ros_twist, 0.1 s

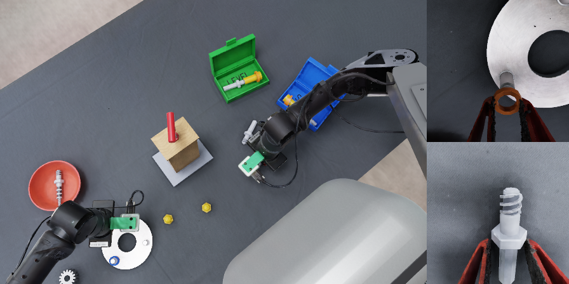R 298 -182 14, 0 11 -99, 100 6 0, 26. L 411 253 55, 1 -1 -100, -78 63 -1, 24. Camera 222 61 919, 21 -17 -96, -63 -77 0

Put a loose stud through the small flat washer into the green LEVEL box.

right_twist: {linear: {x: 0.000, y: 0.000, z: 0.000}, angular: {x: 0.05, y: 0.02, z: -0.05}}
right_gripper: {position: 0.000}
left_twist: {linear: {x: 0.000, y: 0.000, z: 0.000}, angular: {x: 0.00, y: 0.00, z: 0.00}}
left_gripper: {position: 0.010}
